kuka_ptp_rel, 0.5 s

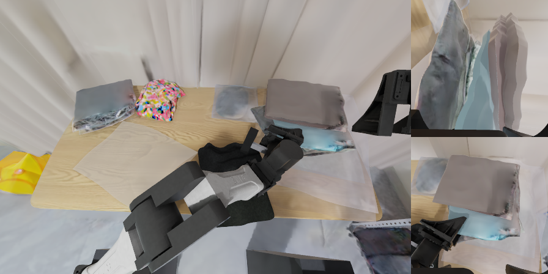R joints 0 78 97 -68 0 0, 303 -290 302, 65 1 -76, 0 -100 0, 73. L joints -56 137 91 32 -29 -96, 404 -239 112, 88 -43 -21, 18 -12 98, 56. Camera 98 46 571, 54 2 -84, 4 -100 0

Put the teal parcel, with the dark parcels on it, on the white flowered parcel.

L: PTP_REL {A1 0.19, A2 0.09, A3 -0.34, A4 0.74, A5 0.39, A6 0.30}
L: GRIP(56.3)
